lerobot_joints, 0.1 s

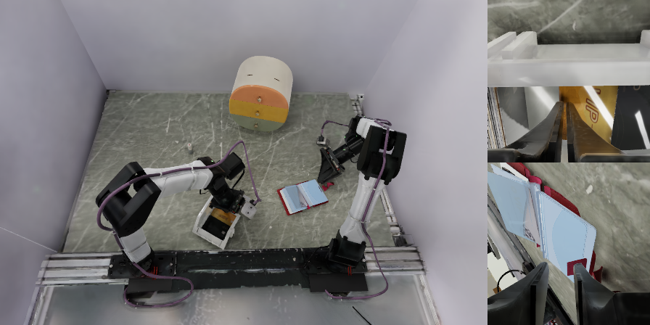R joints -17 134 94 -88 -39 -50, 289 -303 37, -27 74 -61, 21 -58 -79, 23. L joints -49 100 60 -42 25 70, 174 40 32, -23 -38 -89, -86 51 1, 2. Camera -175 35 938, 51 -5 -86, -3 -100 4
{"right_j1.pos": -16.6, "right_j2.pos": 134.3, "right_j3.pos": 94.1, "right_j4.pos": -87.6, "right_j5.pos": -39.2, "right_j6.pos": -50.1, "right_grip.pos": 25, "left_j1.pos": -49.1, "left_j2.pos": 99.6, "left_j3.pos": 60.2, "left_j4.pos": -42.2, "left_j5.pos": 24.8, "left_j6.pos": 69.6, "left_grip.pos": 2}

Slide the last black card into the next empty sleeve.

{"right_j1.pos": -16.6, "right_j2.pos": 134.3, "right_j3.pos": 94.1, "right_j4.pos": -87.6, "right_j5.pos": -39.2, "right_j6.pos": -50.1, "right_grip.pos": 26, "left_j1.pos": -49.6, "left_j2.pos": 97.8, "left_j3.pos": 58.1, "left_j4.pos": -37.7, "left_j5.pos": 22.6, "left_j6.pos": 69.1, "left_grip.pos": 0}
